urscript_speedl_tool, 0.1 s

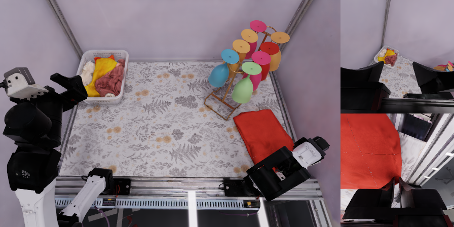R 462 907 242, 16 99 5, 25 1 -97, 13. L -314 448 360, -20 -1 98, 92 -33 19, 91. Camera 936, -2 86 50, 100 2 0

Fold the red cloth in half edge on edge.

speedl(in_tool([0.003, 0.002, -0.009, 0.01, 0.01, 0.03]), a=5) # right
rq_move(255) # right
speedl(in_tool([0.000, 0.000, 0.000, 0.00, 0.00, 0.00]), a=5) # left
rq_move(0) # left
